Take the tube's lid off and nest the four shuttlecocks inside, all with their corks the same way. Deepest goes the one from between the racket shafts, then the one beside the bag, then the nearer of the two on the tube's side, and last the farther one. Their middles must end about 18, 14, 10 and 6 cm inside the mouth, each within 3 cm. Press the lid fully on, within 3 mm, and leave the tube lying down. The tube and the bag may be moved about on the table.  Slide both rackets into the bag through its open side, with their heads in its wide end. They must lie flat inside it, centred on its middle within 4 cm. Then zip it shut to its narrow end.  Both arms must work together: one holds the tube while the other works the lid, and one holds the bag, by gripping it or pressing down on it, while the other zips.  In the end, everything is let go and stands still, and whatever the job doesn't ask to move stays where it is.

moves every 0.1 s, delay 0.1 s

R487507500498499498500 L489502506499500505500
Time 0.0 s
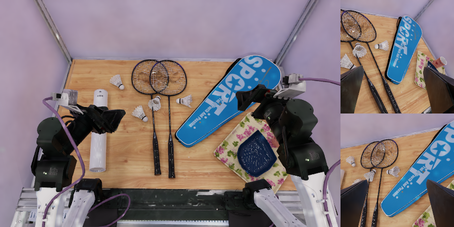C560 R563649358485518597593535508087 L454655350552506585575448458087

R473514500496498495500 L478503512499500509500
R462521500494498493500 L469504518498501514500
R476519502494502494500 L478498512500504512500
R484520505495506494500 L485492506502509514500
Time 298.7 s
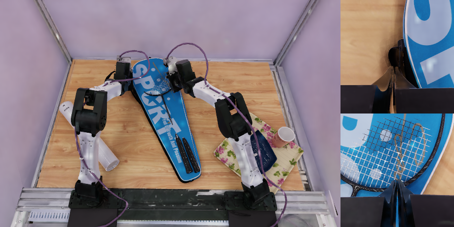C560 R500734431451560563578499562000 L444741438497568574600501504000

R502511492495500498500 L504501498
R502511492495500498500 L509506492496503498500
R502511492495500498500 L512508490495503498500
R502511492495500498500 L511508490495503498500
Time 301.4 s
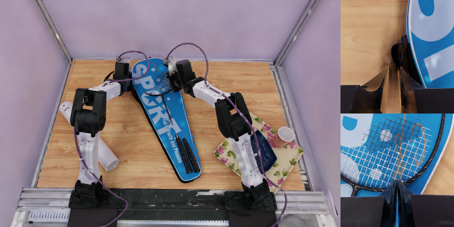C560 R500734431451560563578499562000 L444742436497569572600501503012

R502511492495500498500 L509497498
R502511492495500498500 L510498501
R502511492495500498500 L507498502
R502511492495500498500 L503498502
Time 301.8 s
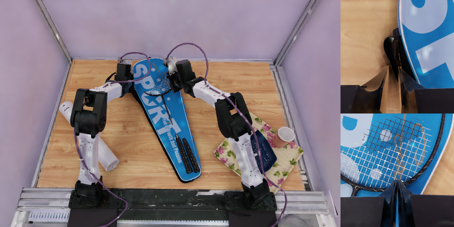C560 R500734431451560563578499562000 L447742435499569572600500502012

R502511492495500498500 L499498503
R502511492495500498500 L498498503
R502511492495500498500 L497498503
R502511492495500498500 L497498503
R502511492495500498500 L498498503
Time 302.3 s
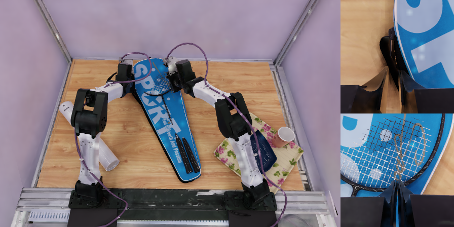C560 R500734431451560563578499562000 L447741435499569572600500502012

R502511492495500498500 L499499502
R502511492495500498500
R502511492495500498500
R502511492495500498500
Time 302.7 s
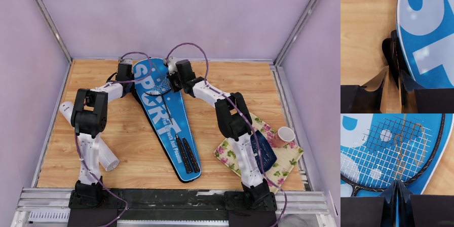C560 R500734431451560563578499562000 L447741435497568573600501503012

R502511492495500498500
R502511492495500498500
R502511492495500498500
R502511492495500498500 L499500503
R502511492495500498500 L498500506
R502511492495500498500 L498500508
R502511492495500498500 L498500511
R502511492495500498500 L498501514
R502511492495500498500 L498504513
R502511492495500498500 L497511507497501500500
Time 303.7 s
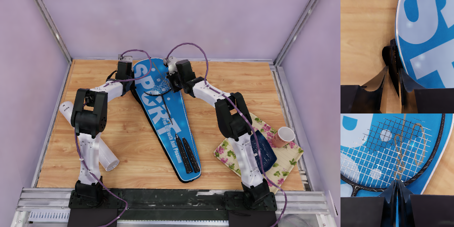C560 R500734431451560563578499562000 L447737438497565576600500503012

R502511492495500498500 L497517502495501500500
R502511492495500498500 L498517500495501500500
R502511492495500498500 L499516500495501500500
R502511492495500498500 L499515501495501500500
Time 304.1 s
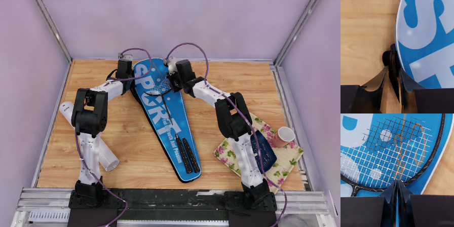C560 R500734431451560563578499562000 L447737439497565576600500504012

R502511492495500498500 L499515501496502500500
R502511492495500498500 L499514500496501500500
R502511492495500498500 L500510499497502500500
R502511492495500498500 L500504500
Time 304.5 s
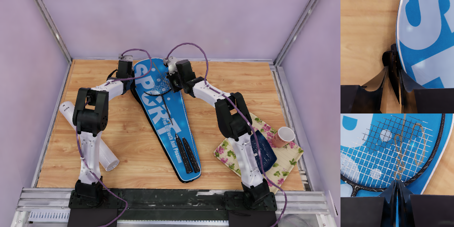C560 R500734431451560563579499562000 L447740439497568574600501504012

R501511492495500498500
R501511492495500498500 L500497501
R501511492495500498500 L500497501
R501511492495500498500 L500497501
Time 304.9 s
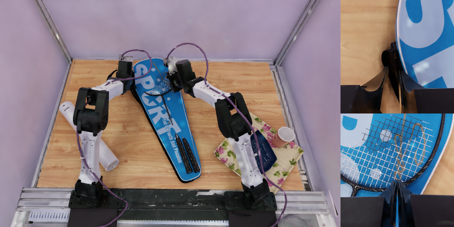C560 R500734431451560563579499562000 L447741439498569572600500503012

R501511492495500498500 L500497501
R501511492495500498500 L500497501
R501511492495500498500 L500498501
R501511492495500498500 L500498501
R502511492495500498500 L500498501
R501511492495500498500 L500498501
R501511492495500498500 L499497503
R501511492495500498500 L498496506
R501511492495500498500 L498496506
R501511492495500498500 L499496505
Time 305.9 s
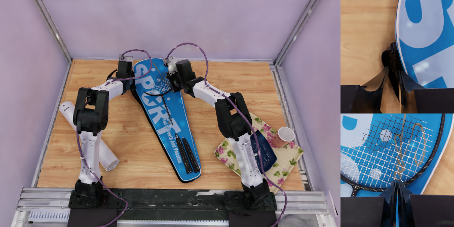C560 R500734431451560563579499562000 L447741440498569573600500502012

R501511492495500498500 L499500502
R501511492495500498500 L499502500
R501511492495500498500 L499503500499499500488
R501511492495500498500 L499503500499499500488
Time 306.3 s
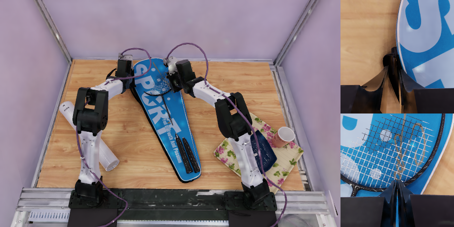C560 R500734431451560563579499562000 L447740441499568574600500502009

R501511492495500498500 L499503500499499500494
R501511492496500499500 L500503500
R501511492495500498500 L500503500
R501511491495500498500 L500503500
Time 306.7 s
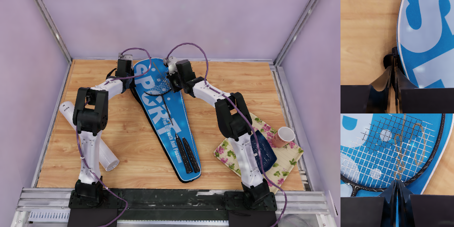C560 R500734431451560563579499562000 L447740441498568573600500502003

R501511492495500498500 L500502500
R501511492495500498500 L500502500
R501511492495500498500 L500502500
R501511492495500499500 L500502500
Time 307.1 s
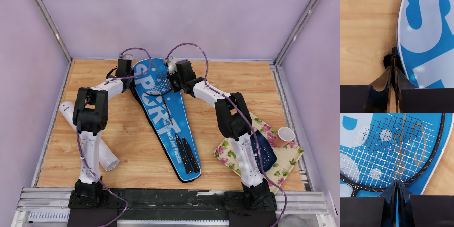C560 R500734431451560563579499562000 L447740441498568573600500502004

R501511492495500499500 L500502500
R501511492495500498500 L500502500
R501511492495500498500 L500502500
R501511492495500499500 L500502500
R501511492495500499500
R501511492495500499500
R501511492495500499500
R501511492496500499500
R501510492496500499500
R501510492496500499500 L504502492
R501510492496500499500 L507502484
R501510492496500499500 L511502477
R501510492496500499500 L511503470
R501510492496500499500 L514503463
R501510492496500499500 L515504458496501501497
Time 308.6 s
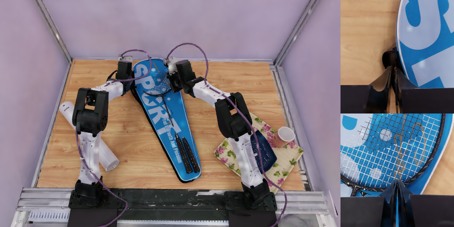C560 R500734431451560563579499562000 L448740439498565576600499504004

R501510492496500499500 L515504459495501501497
R501510492496500499500 L514504461495501501497
R501510492496500499500 L511504465495501501497
R501510492496500499500 L509504469495501501497
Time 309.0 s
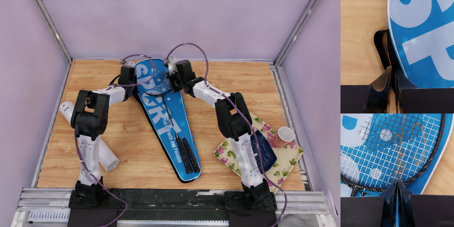C560 R500734431451560563579499562000 L451740433497565576600500504003

R501510492496500499500 L509504471495501501497
R501510492496500499500 L508504472495501501497
R501510492496500499500 L509504471495501501497
R501510492496500499500 L509504471495501501497
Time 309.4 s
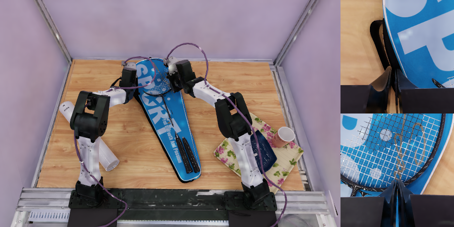C560 R500734431451560563579499562000 L452740429497565576600500504003

R501510492496500499500 L509504471495502501497
R501510492496500499500 L508504472495502501497
R501510492496500499500 L507504474495502501497
R501510492496500499500 L506504477495502501497
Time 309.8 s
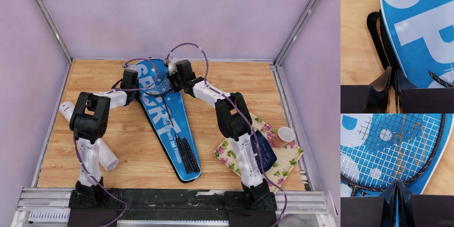C560 R500734431451560563579499562000 L453740427497565576600500504003

R501510492496500499500 L505504478495502501497
R501510492496500499500 L505504479495502501497
R501510492496500499500 L505504479495502501497
R501510492496500499500 L505504479495502501497
R501510492496500499500 L504504481495502501497
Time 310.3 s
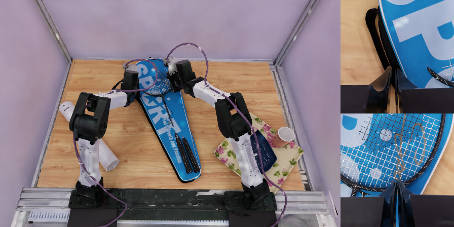C560 R500734431451560563579499562000 L454740426497565576600500504003

R501510492496500499500 L501504486495501501497
R501510492496500499500 L499503491496501501497
R501510492496500499500 L497503494497500501497
R501510492496500499500 L497503496
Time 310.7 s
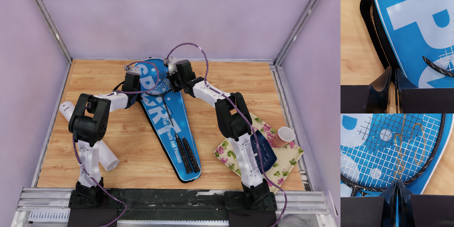C560 R500734431451560563579499562000 L455740423498566575600500503003

R501510492496500499500 L496503497
R501510492496500499500 L496503498
R501510492496500499500 L496503498
R501510492496500499500 L496503499
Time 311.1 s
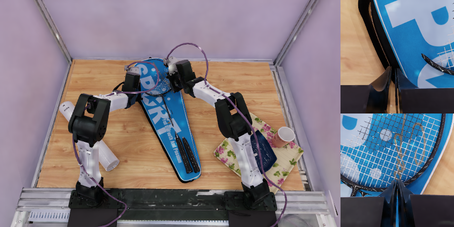C560 R500734431451560563579499562000 L456740422498567574600500503003

R501510492496500499500 L496503499
R501510492496500499500 L497503499
R501510492496500499500 L498503498
R501510492496500499500 L499503498
R501510492496500499500 L499503498
R501510492496500499500 L499503499
R501510492496500499500 L499502499
R501510492496500499500 L499502499
R501510492496500499500 L499502499
R501510492496500499500 L499502499
R501510492496500499500 L499502499
R501510492496500499500 L499502499
R501510492496500499500 L499502499
R501510492496500499500 L506502486
R501510492496500499500 L512502472
R501510492496500499500 L511502472
R501510492496500499500 L512501468
R501510492496500499500 L512501468
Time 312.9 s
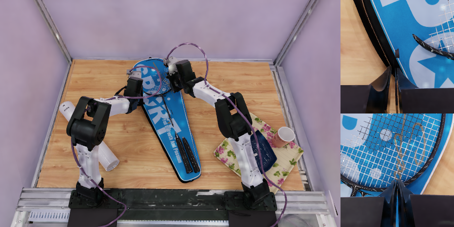C560 R500734431451560563579499562000 L459740415499567574600500502003

R501510492496500499500 L511501473
R501510492496500499500 L511501470
R501510492496500499500 L512501468
R501510492496500499500 L510501472
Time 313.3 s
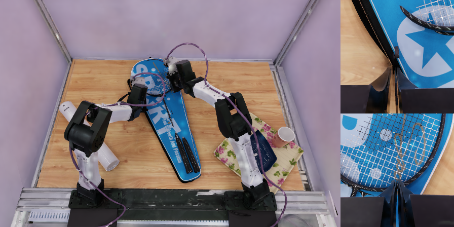C560 R500734431451560563579499562000 L464740406499567574600500501003

R501510492496500499500 L511501469
R501510492496500499500 L512500468
R501510492496500499500 L509501473
R501510492496500499500 L510500469
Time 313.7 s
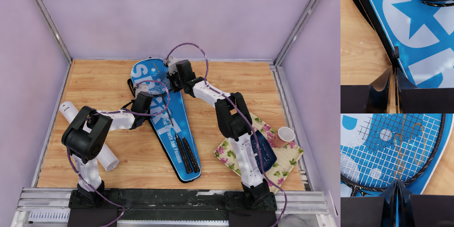C560 R500734431451560563579499562000 L469740394499567574600500501003

R501510492496500499500 L511500467
R501510492496500499500 L509500472
R501510492496500499500 L510500468
R501510492496500499500 L511500467
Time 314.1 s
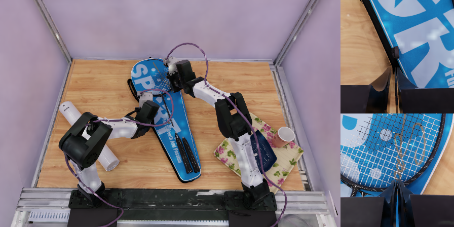C560 R500734431451560563579499562000 L473740386500567574600499501003

R501510492496500499500 L508500472
R501510492496500499500 L510500468
R501510492496500499500 L511500466
R501510492496500499500 L508500471
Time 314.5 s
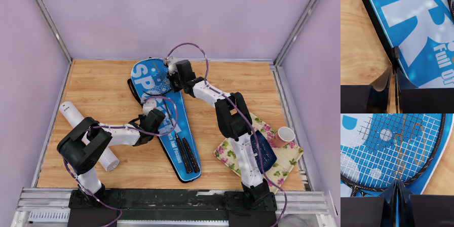C560 R500734431451560563579499562000 L477740377500567574600499501003

R501510492496500499500 L510500468
R501510492496500499500 L511500467
R501510492496500499500 L508500471
R501510492496500499500 L509500468
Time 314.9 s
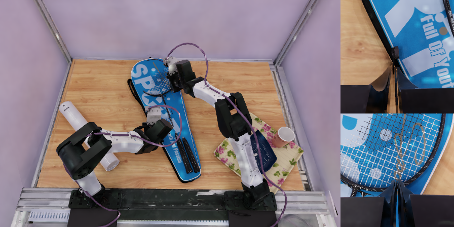C560 R500734431451560563579499562000 L482740367499567574600500501003

R501510492496500499500 L511500466
R501510492496500499500 L508500471
R501510492496500499500 L509500468
R501510492496500499500 L510500466
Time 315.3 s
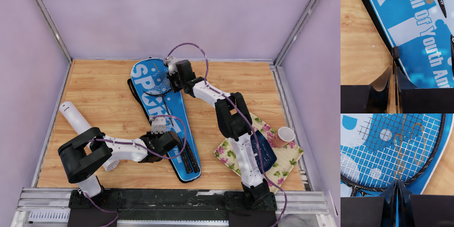C560 R500734431451560563579499562000 L487740358500567575600499501003

R501510492496500499500 L508500471
R501510492496500499500 L510500468499498502497
R501510493496500498500 L512499467499497502497
R502510493496500498500 L510500472499497502497
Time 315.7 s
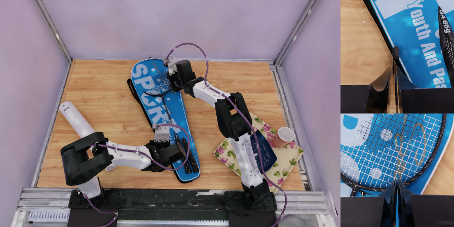C560 R500734431451560563578499562000 L491740347500566575600499501003

R502510493496500498500 L512500469499497502497
R502510493496500498500 L513499466499497501497
R502510493496501498500 L512499472
R502510493496501498500 L514499468
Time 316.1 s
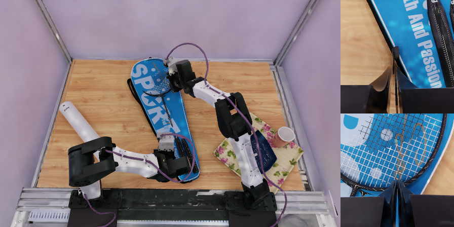C560 R500734431451560563578499562000 L495740338499566575600500501003

R502510493496501498500 L515499466
R502510493496501498500 L513499471
R502510493496501498500 L515499467
R502510493496501498500 L515499468
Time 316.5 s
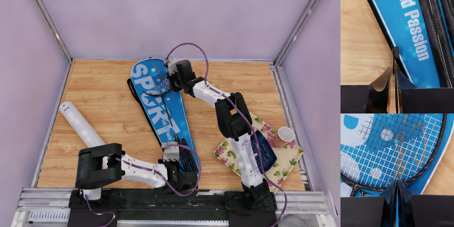C560 R500734431450560562578499562000 L499740329499566575600500501003

R502510493496501498500 L513499472
R502510493496501498500 L512499474
R502510493496501498500 L511499477
R502510493496501498500 L510499480
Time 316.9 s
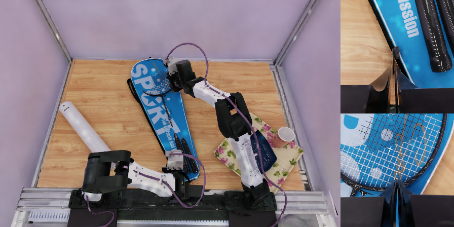C560 R500734431450560562578499562000 L503740320498566575600500502003

R502510493496501498500 L509498481
R502510493496501498500 L508499483
R502510493496501498500 L508499484
R502510493496501498500 L507499487
